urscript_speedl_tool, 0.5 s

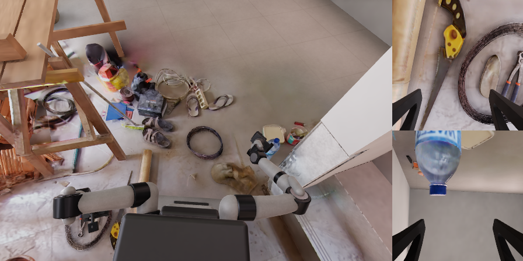R 447 1057 591, 65 54 54, -64 0 77, 74. L -477 1183 176, 5 97 -22, -96 -1 -28, 73. Camera 1415, 2 85 52, 100 -3 0

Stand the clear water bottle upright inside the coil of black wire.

speedl(in_tool([-0.015, -0.034, 0.023, 0.08, -0.02, 0.06]), a=5) # right
rq_move(42) # right
speedl(in_tool([0.000, 0.000, 0.000, 0.00, 0.00, 0.00]), a=5) # left
rq_move(43) # left
